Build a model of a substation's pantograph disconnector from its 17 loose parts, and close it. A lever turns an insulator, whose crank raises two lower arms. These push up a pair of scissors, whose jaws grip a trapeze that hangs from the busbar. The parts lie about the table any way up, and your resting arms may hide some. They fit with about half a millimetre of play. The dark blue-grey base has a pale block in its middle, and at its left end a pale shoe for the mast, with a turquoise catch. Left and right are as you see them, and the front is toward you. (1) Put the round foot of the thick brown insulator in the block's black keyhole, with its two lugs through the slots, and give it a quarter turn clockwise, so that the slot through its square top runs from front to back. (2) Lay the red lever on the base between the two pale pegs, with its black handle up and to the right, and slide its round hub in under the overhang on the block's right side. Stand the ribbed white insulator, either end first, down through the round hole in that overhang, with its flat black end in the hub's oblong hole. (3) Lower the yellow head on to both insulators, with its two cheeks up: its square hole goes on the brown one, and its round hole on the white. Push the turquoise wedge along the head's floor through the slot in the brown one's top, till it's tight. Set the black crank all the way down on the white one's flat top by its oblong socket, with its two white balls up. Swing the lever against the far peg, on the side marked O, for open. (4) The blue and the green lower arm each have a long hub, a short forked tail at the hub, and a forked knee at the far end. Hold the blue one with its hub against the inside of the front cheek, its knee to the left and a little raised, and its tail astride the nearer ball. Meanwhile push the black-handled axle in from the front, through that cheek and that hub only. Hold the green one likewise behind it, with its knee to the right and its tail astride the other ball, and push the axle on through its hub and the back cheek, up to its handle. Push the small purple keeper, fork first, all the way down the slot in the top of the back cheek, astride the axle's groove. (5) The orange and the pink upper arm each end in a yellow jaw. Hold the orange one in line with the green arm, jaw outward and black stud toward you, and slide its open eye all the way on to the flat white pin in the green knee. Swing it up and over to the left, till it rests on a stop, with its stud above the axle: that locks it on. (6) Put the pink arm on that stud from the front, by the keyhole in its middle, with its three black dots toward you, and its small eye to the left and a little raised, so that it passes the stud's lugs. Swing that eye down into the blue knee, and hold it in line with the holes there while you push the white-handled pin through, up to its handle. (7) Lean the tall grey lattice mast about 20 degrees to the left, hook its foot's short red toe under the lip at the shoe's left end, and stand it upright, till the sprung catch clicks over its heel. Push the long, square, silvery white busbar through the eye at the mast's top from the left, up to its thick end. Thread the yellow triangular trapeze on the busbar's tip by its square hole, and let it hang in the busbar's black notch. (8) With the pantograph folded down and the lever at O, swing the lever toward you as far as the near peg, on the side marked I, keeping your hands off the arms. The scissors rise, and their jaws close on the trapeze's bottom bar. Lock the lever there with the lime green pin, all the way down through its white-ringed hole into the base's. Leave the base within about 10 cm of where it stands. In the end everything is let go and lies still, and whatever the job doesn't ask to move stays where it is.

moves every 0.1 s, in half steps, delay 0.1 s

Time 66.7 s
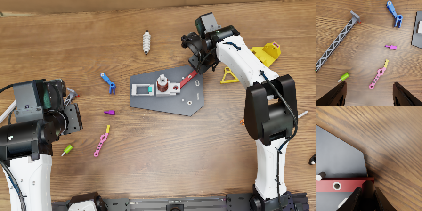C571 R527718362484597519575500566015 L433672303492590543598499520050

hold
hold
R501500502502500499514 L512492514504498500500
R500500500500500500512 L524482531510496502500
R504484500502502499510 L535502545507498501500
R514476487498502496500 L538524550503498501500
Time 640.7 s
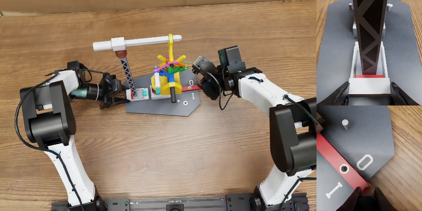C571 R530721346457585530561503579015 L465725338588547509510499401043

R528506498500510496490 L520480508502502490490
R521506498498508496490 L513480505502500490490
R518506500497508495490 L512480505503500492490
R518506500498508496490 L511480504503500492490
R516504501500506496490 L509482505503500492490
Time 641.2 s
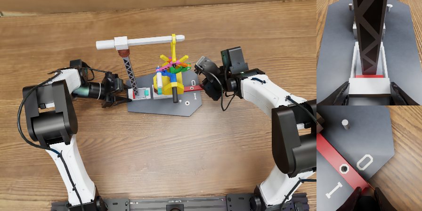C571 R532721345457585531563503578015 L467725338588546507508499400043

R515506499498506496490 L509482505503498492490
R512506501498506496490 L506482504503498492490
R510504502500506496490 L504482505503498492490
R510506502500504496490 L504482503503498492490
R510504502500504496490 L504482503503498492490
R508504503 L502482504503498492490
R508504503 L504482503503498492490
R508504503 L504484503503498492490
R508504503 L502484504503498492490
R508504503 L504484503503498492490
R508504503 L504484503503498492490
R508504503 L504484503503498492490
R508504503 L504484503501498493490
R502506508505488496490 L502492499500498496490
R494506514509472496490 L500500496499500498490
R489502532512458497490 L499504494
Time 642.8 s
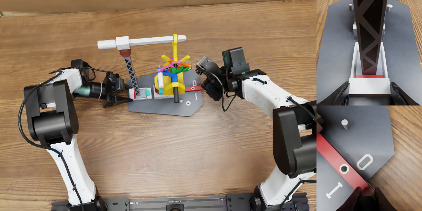C571 R532721345458585531563503578015 L468725338588546507508499400043

R484500548514444497490 L501508493498500501490
R479498557515438499490 L501508493
R475498559516436501490 L499506494
R473498558516436501490 L499506494
R471500554516438501490 L499508494
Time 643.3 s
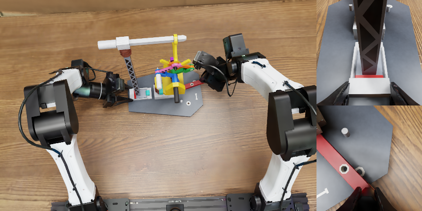C571 R530721353451585517538503592015 L468725338589546507508499400043

R476500543514452502490 L499506494
R473500536515456504490 L499506494
R468502531513458505490 L499506494
R468502529513460505490 L499506494
R468502527513462505490 L497506495
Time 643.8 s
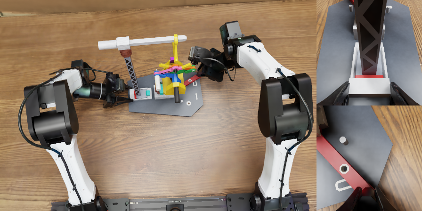C571 R528721357448585507519503598015 L468725338589545507509499400043

R468502527513464505490 L497506495
R468502525512464505490 L497506495
R470498526511464504490 L496504497
R472494525509466505490 L497500499
R476492523512472505490
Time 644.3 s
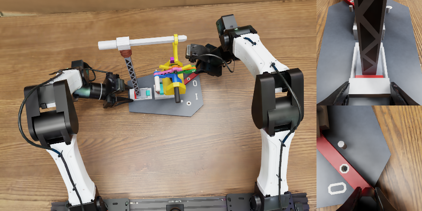C571 R526721359448586500508504600015 L468725338589545507509499400043

R477494522512478507490
R480494519512482507490
R482494518512484507490
R481494516512484507490
R483494515511484508490
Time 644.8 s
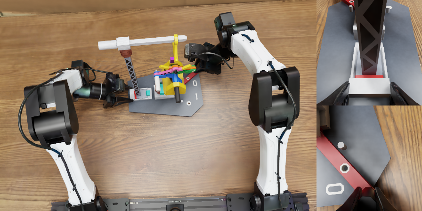C571 R526722360449586498503504600015 L468725338589545507509499400043

R483494515511484508490
R482494513510486506490
R484494512510488506490
R484494512510488506490
R484494512510488506490
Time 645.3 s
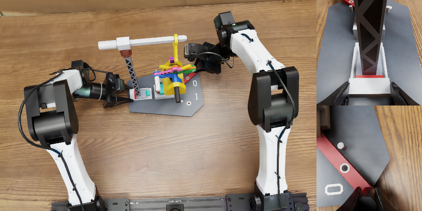C571 R525722360449586497502504600015 L468725338589545507509499400043

R484494512510488506490
R486494512510490506490
R488494508507494505490
R490494507504496505490
R491494504
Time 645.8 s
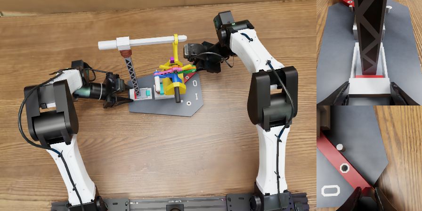C571 R524721361447585497497501600015 L468725338589545507509499400043

R494494505
R493494504
R495496503
R495494503
R495496503
R495496503
R495496503
R495496503
R495496503
R496496502
R497496504
R497496504
R497496504
R497498504
R497496504
R497496504
R497496504
R497498504
R497496504 L498500501501500502525
R499498503 L498500501501500502525
R497496504 L496502502502500504521
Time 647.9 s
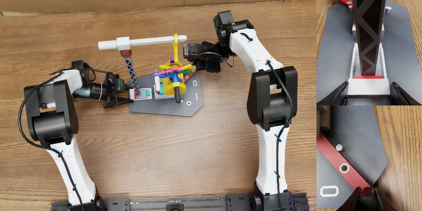C571 R524722361447585497496501600015 L470723337590543506508498400055

R496496502 L480526510502498513500
R499496503 L472538507496496515500
R499496503 L476538505495496513500
R499496503 L478534504495496512500
R498498501 L484530499494498510500
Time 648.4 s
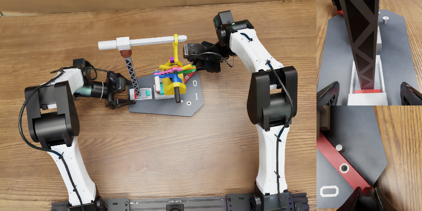C571 R524722361447585497496501600015 L470721338590543507507502400066

R498496501 L492524497492500506500
R498498501 L496518497495500503500
L499508503
L498498505
L500496504
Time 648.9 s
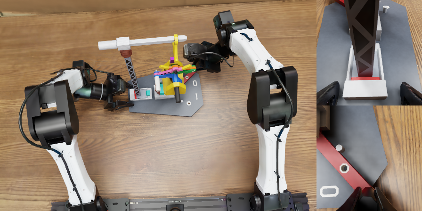C571 R524722361447585497496501600015 L469725337589546506507499400066

L500496504
hold
hold
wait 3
L478494504510502502500
L454488507520504504500
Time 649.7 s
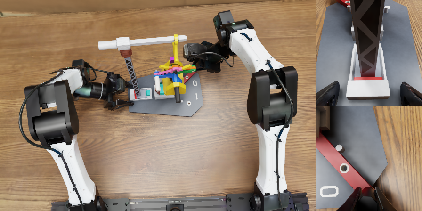C571 R524722362447585497496501600015 L469724338589546506507499400066

L432476507516500505500
L425470506511498504500
L444478503506500504500
L477452480511500504500
L505424455513500503500
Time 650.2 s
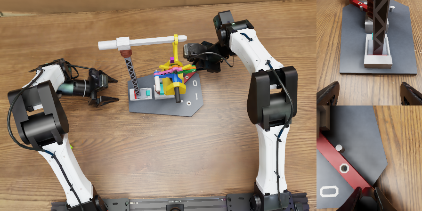C571 R524722362447585497496501600015 L455719340588545512512503401066

L523400447522500505500
L531388458538500508500
L530398465543498510500
L532412464538496506500
L534420461537498502500
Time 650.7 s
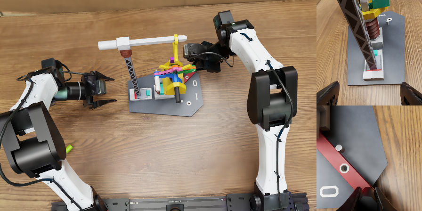C571 R524722362447585497496501600015 L457702334585547524513525404066

L536424460537498502500
L534426461538498501500
L534428461538500501500
L534434461538500499500
L534438461538502499500
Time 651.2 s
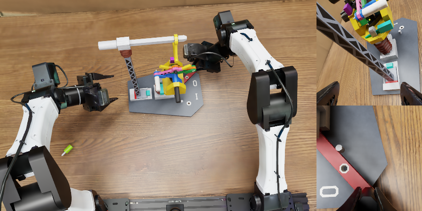C571 R524722362447585497496501600015 L460687330581541541513556418066

L535442458538502499500
L533444459538504499500
L533450459538504499500
L532456460538504499500
L530464461535506498500
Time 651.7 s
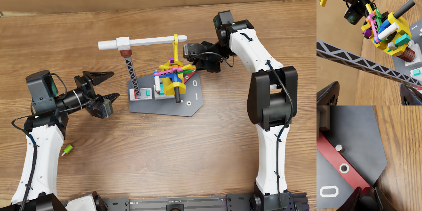C571 R524722362447585497496501600015 L464672326579526555509584447066

L528470462532506498500
L522476476529506499500
L518480487525504501500
L513492489513504498500
L513504485
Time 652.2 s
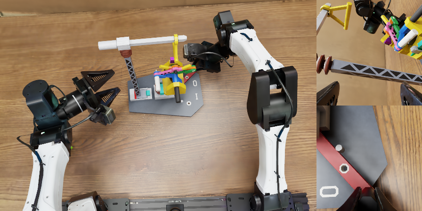C571 R524722362447585497496501600015 L466664325580514559506595470066

L513512485495504498500
L513512485
L511510486
L511508486
L510508488
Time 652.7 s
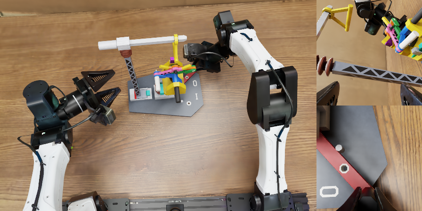C571 R524722362447585497496501600015 L466665325580513558507595469066

L507504492
L503504496
L501502497
hold
hold
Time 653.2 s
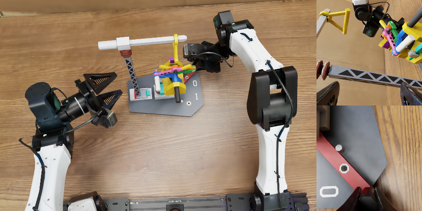C571 R524722362447585497496501600015 L467665323581513557507595468066

hold
hold
L476478501497492504460
L453454503497486508460
L423414524497480517461
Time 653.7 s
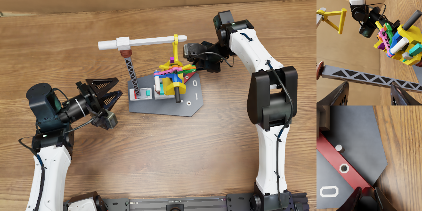C571 R524722362447585497496501600015 L467667322580517557508592461036

L405386542498476523479
L402386559495474527492
L400400569492470529500
L424416573485470529500
L448424570483468528500
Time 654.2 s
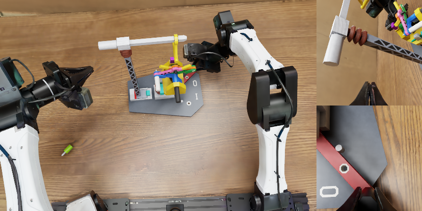C571 R524722362447585497496501600015 L452648328570534563508584447003

L475452554488476521500
L495478536493482512500
L502498521492486506500
L504498518495488503500
L505492515499490503500
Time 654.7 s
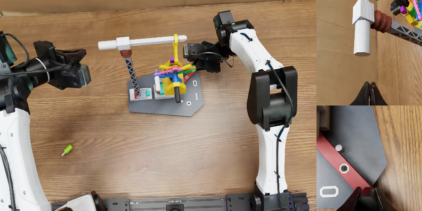C571 R524722362447585497496501600015 L451642334559546566504581441003

L507490514498492501500
L507492510498492501500
L507490510501494502500
L502488508503494501500
L496488506503494501500
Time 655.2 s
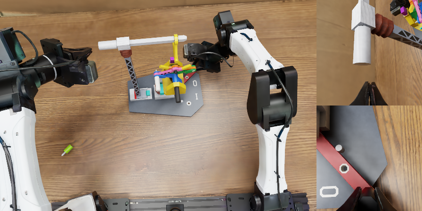C571 R524722362447585497496501600015 L453643336558547566504580440003

L494488505503494501500
L495488504
L495488504
L495488504
L497490504
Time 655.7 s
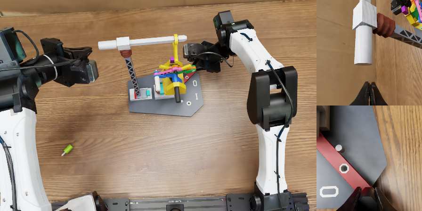C571 R524722362447585497496501600015 L453642336557547567505580440003

L497492504
L498494501
L498494501
L500494500
L500494500
L500494500
L500496500
L500496500
L500496500
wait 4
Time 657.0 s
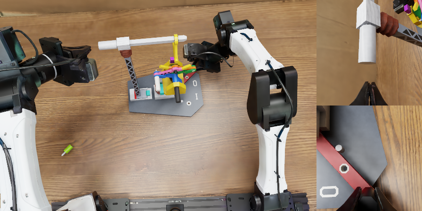C571 R524722362447585497497501600015 L453641336556547568505580441003

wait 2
L505500502
L513502503497500499500
L518502505
L520502504
L513502503
L510502502
L508504503499498498500
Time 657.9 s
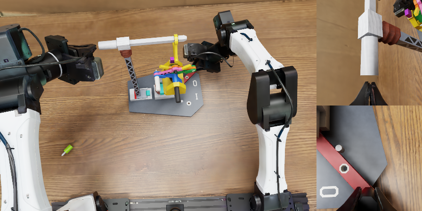C571 R524722362447585497497501600015 L456641337557547568505580441003

L511504504
L512508501
L513512500
L512514501497500499500
L509516500
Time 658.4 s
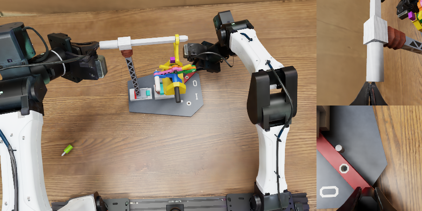C571 R524722362447585497497501600015 L458639337556545569505582443003

L508518498
L507522496492500497500
L505524497492500497500
L504526498492500497500
L504526498492500497500
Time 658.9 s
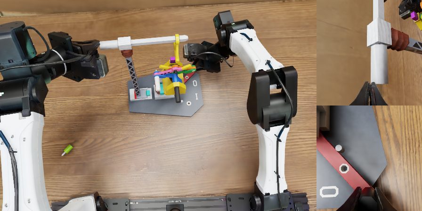C571 R524722362447585497497501600015 L459638338556544570505582444003

L504524498493500499500
L502522499493500499500
L502520499493500499500
L503520501493500499500
L503520501493500499500
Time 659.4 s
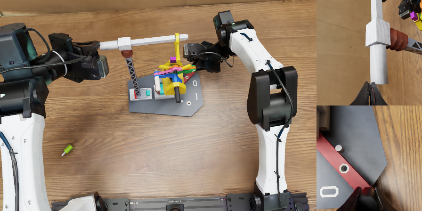C571 R524722362447585497497501600015 L459638337556544570505583444003

L503518501493502499500
L503518501493502499500
L501516502
L501516502
L501514502
L501514502
L501514502
L501514502
L501514502
L501514502
L501514502
L501514502
L492496502500502500500
L486480503504502500500
L482488500503500501500
L481496498503500501500
L481502498501498502500
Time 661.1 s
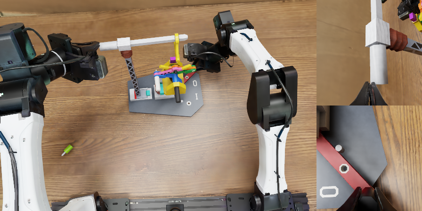C571 R524722362447585497497501600015 L459638337557544569506582443002

L483504497
L486510498
L486516498498498501500
L487522502
L488524503
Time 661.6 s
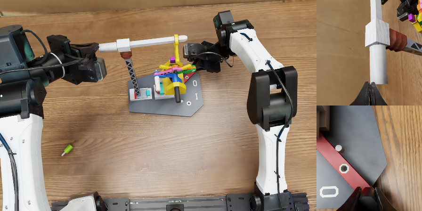C571 R524722362447585497497501600015 L458639336558543569506582444002

L487524502495496503500
L487524502493496504500
L487524502493496504500
L487524502493496504500
L487524502493496504500
L488524503493496504500
L487524502493496504500
L487524502493496504500
L488524503493496504500
L488524503493496504500
L487524502492496502500
L487524502492496502500
L488524503493496504500
L496494502497498504500
L507466501502500504500
L496466502
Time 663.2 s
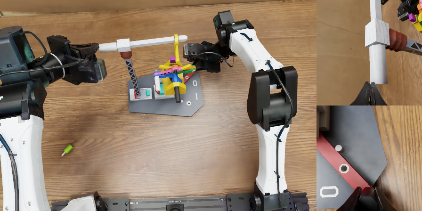C571 R524722362447585497497501600015 L458639336558544569505582444002

L485466501506502504500
L480480496505500502500
L476490496507500501500
L478496495504498500500
L480502492
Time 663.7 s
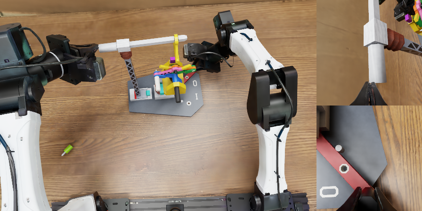C571 R524722362447585497497501600015 L458640335558547566505579439002

L486496494508498503500
L487476495516496505500
L488468499518496505500
L487462502521496506500
L487462502521496506500
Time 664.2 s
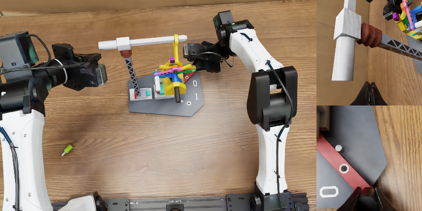C571 R524722362447585497497501600015 L458648334559550563506575434002

L487462502519496506500
L488456499518496505500
L489450501521496506500
L489450501521498506500
L489448501521498506500
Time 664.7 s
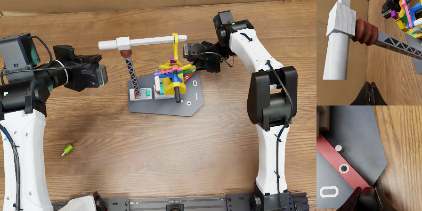C571 R524722362447585497497501600015 L457649335558551563506575434002

L489448501521498506500
L489448501521498506500
L491450500520498504500
L493458499515498504500
L492470502510498502500
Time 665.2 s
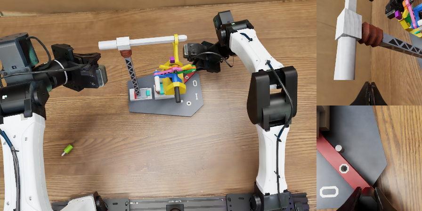C571 R524722362447585497497501600015 L457646334558548566505578438002

L495482503507498501500
L496494502
hold
hold
hold
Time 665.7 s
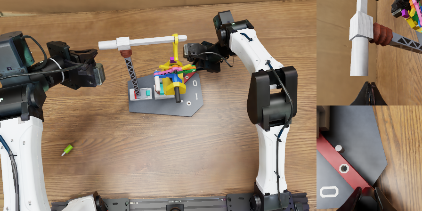C571 R524722362447585497497501600015 L456643335556546569505581442002

hold
hold
hold
hold
hold
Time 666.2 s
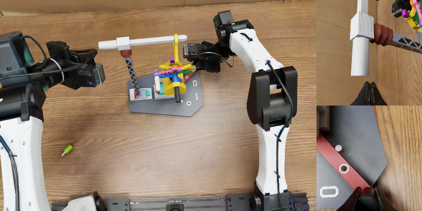C571 R524722362447585497497501600015 L456642335556546569505581442002

L502504499
L500504500
hold
L502504499
L500504500
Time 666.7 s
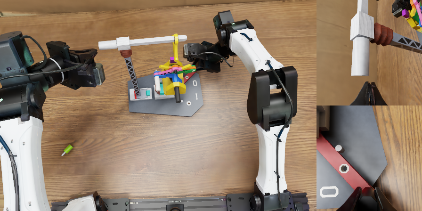C571 R524722362447585497497501600015 L456642335556546569505581442002

L500504500
L500504500
hold
hold
hold
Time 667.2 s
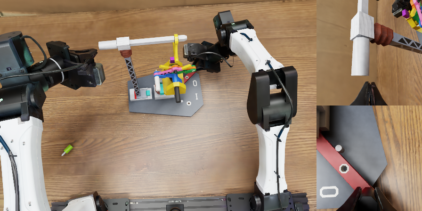C571 R524722362447585497497501600015 L456642335556546569505581442002

hold
hold
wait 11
L500492509
L498484519
L501484520
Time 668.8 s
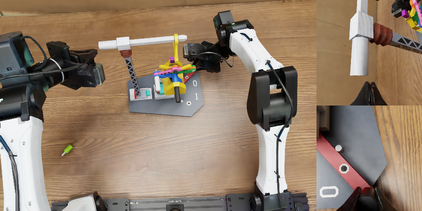C571 R524722362447585497497501600015 L456643335557546568506580441002

L505480515
L511482504
L512484501
L515488499
L516492497
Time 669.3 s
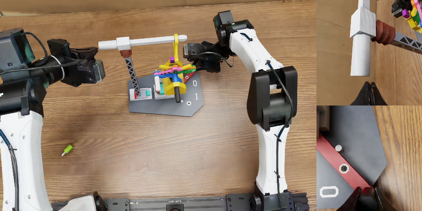C571 R524722362447585497497501600015 L457643337557546568506580440002

L513494496
L511494495
L510494497
L507494496
L505492497
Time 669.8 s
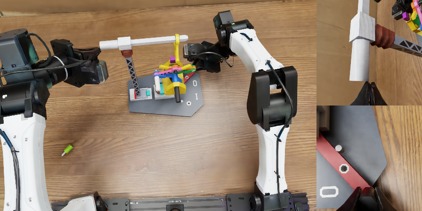C571 R524722362447585497497501600015 L458643336557546568507580440002

L505492497
L504492498
L504492498
L504492498
L504494500
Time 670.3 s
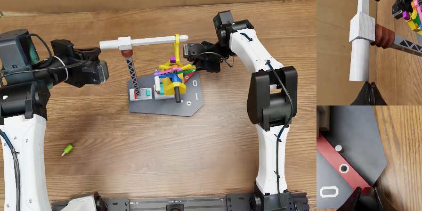C571 R524722362447585497497501600015 L458643336556546568506580440002

L504494500
L504496500
L504496498
L504496498
L504496498
L502496499
L502496499
L502496499
L502496499
L502496499
hold
L482494500
L460492500
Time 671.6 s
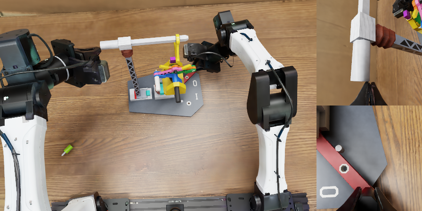C571 R524722362447585497497501600015 L459643336556547569506580441002

L439494503496496497500
L422504514491488495500
L427524516479480493500
L438534510470474488500
L453540501464470486500
